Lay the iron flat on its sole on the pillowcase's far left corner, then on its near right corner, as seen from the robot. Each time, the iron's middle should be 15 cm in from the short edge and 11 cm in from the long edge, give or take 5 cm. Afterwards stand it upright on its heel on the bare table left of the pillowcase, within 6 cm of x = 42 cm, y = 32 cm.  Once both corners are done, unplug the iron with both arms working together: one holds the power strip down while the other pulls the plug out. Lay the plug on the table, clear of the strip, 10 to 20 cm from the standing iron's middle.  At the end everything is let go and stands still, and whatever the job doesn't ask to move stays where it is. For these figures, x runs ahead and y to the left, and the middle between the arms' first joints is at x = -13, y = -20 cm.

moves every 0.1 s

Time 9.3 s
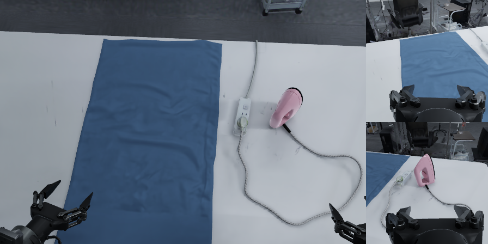C566 R599715303485558580598499519090e605649152 L434715308527559576594499467090e422672166

R501501504500498499460 L506501502500501500473
R502502508499495497460 L513502504500501500473
R504503512499492495460 L521502507500502500481
R504502516499491494460 L526502509e484500509
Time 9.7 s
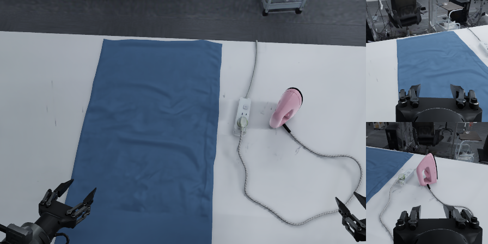C566 R599716306482560578596495526043e611649156 L439716310528560575594500466064e421673168

R505503519498489493460 L531503511501503500500e480500513
R505503522499487492463e543493532 L536505510501504499500
R506503524499486491479e543490535 L537505511501504499500
R505505522498485492494 L537504512501504499500e485512522
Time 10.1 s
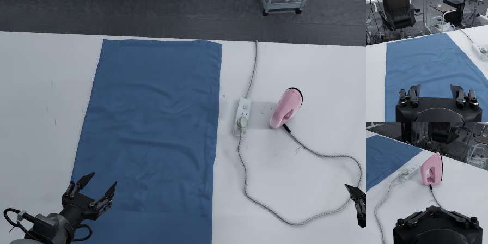C566 R600718313475563573589486543000e625647168 L451718315531559575593500462064e415677174

R505503523499485492500 L537503512501503499500e482511525
R507503524500486491500 L537505511500504500500
R506503524500486492500 L538504511500504500500
R506504523499486492500 L536504512501503500500
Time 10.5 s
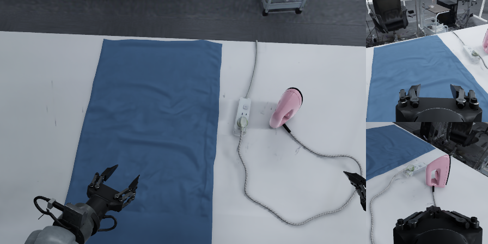C566 R602719322468567567577478560000e636644182 L465720320534558574591501458064e410683184

R507504523499486492500 L537505511500503499500e490516531
R506503524500486492500 L536506511500503499500e477509539
R506504524500486492500 L535506511501504500500
R505505523500486492500 L536506511500504500500
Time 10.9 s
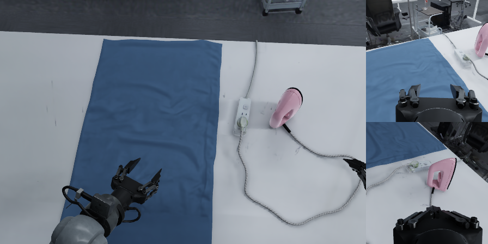C566 R604721331462570560561470573000e644639197 L479722325537557573589500455064e405688198

R506505523500485492500 L536506512500504500500e481507550
R506505522500485492500 L535506512501504500500
R507505523500486492500 L536507511500504500500
R506505522501486492500 L535507511500503500500e497509547
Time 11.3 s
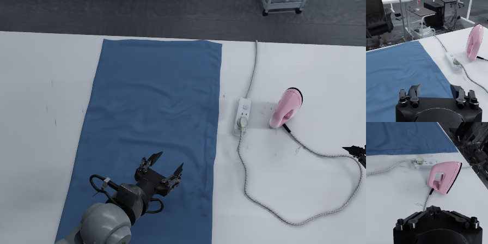C566 R605722339458574553542464583000e649633213 L493724330540557572587500451064e402692216

R506505522501485492500 L534506512501503501500
R506506522500485493500 L536507511500504500500
R507506522500486493500 L536506511500504499500e510510539
R507507521500486492500 L533506513501503500500
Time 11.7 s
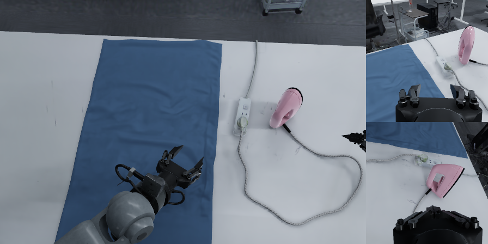C566 R607723348455577545520459589000e650626230 L507726335544556570585500447064e405696232

R506507521501485492500 L534506512501503500500
R506507522501485493500 L535507512500503500500e517508535
R507508521501485493500 L534507512e516505538
R507508521501485492500 L534506513501503501500
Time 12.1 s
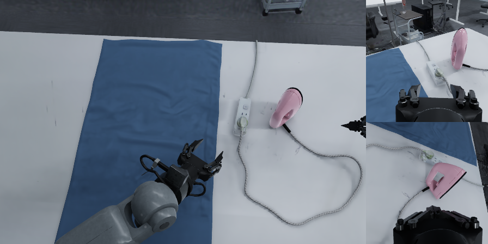C566 R609725356453580538497456590000e648621246 L521728340546556569583500444064e412700244

R507507521501486492500 L535506512501504500500
R506507522501485493500 L533507513500503500500
R504505514500491496500 L534507512500503500500e520501532
R503503506500498498500 L534507512500503500500e517497536
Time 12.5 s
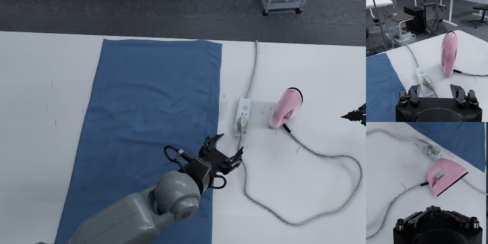C566 R610727363453583532480455587000e644619258 L535730345550555567580500440064e421703255

L533507513501503501500
L534507512
L534508513500503500500
L533508514500503500500e519492533
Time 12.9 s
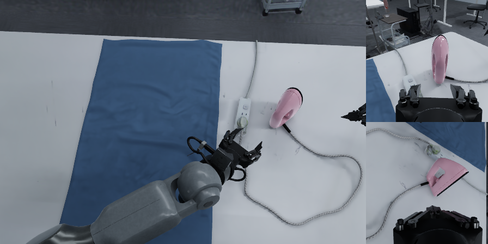C566 R611727363453583532480455587000e644619258 L549732350553555565578500437064e430703265

L527509516e515488535
L522509514501502501500
L517510511
Re501506498 L509507507
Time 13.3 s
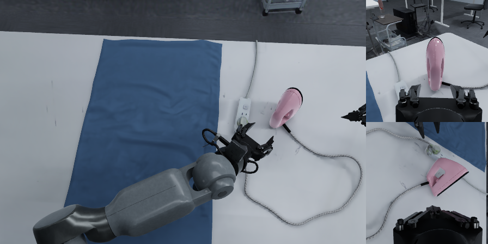C566 R611727363453583532480455587000e644619258 L557735355554554564577500436064e435700275

Re501506498 L507506506e502489519
L507506507e500486523
L505506510
L505506507
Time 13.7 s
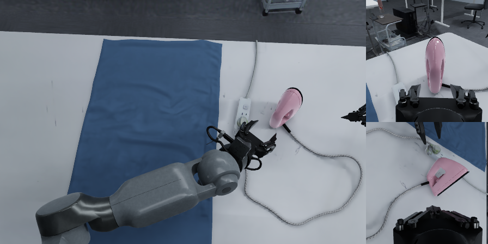C566 R611727363453583532480455587000e644620257 L559737358554554565577500436064e436696281

L505504504
L504503504e500489515
L504503504e499487517
L502503506
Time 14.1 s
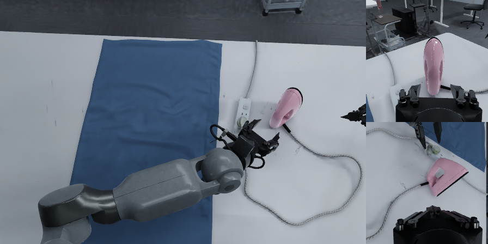C566 R611727363453582532480455587000e644621257 L561738359554554564577500436064e437693285

L502505505
L503503502
Le499493508
Le498493508
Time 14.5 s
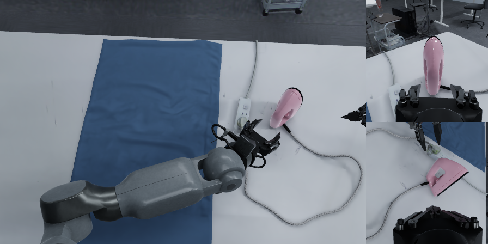C566 R611727363453583532480455587000e644621257 L562739359554554564577500436064e438692286

L498500502
L498501501
hold
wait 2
L507509509
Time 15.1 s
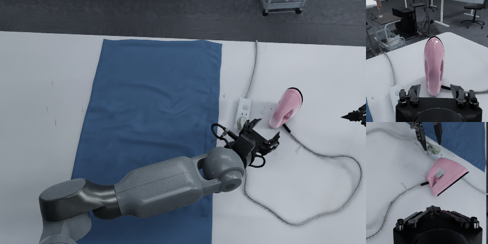C566 R611727363453583532480455587000e644621257 L562739360554554564577500436064e439692287

L515517518
L518519521
L513517519
L510514516
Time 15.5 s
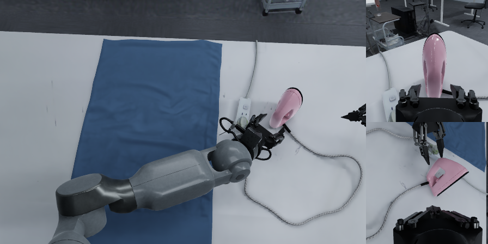C566 R611727363453583532480455587000e644621257 L568746367554554564577500436064e446691290

L506508509e509494508
L506506507501501501500e507493508
L506506508
L506507507
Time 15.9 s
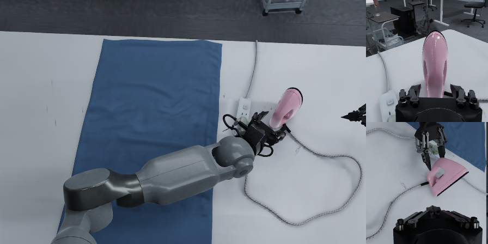C566 R611727363453583532480455587000e644621257 L571749371554554564576501435064e450689292

L505505506
L505504504
L505503504
L505503504
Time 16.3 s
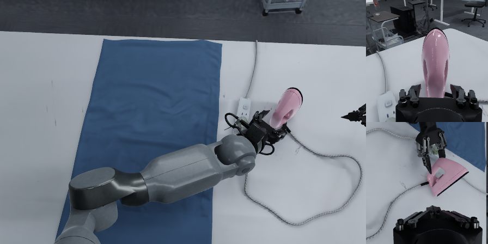C566 R611727363453583532480455587000e644621257 L572751372554555564576501435064e453689293

L505502504
L504502504
L503501502
hold
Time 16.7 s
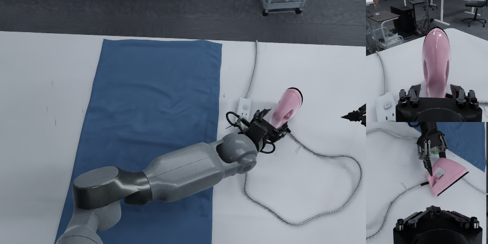C566 R611727363453583532480455587000e644621257 L573752374554555564576501435064e454689293

L502499499e500496504
L502499499e500496504
hold
hold
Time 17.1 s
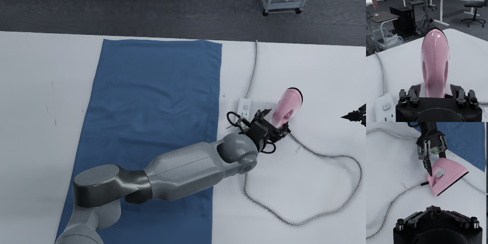C566 R611727363453583532480455587000e644621257 L573751374554554564576502435064e454688294

hold
L500500500500500500460
L500500500500500500460
L500500500500500500460
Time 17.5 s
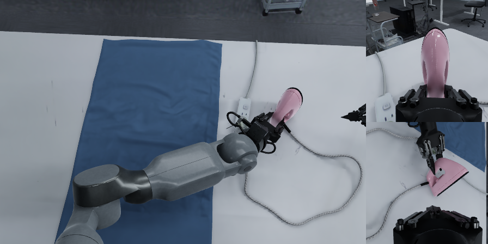C566 R611727363453583532480455587000e644621257 L573751374554554564576502435033e454688294

L500500500500500500467
L500500500500500500468
L500500500500500500468
L500500500500500500468
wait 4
L500492499
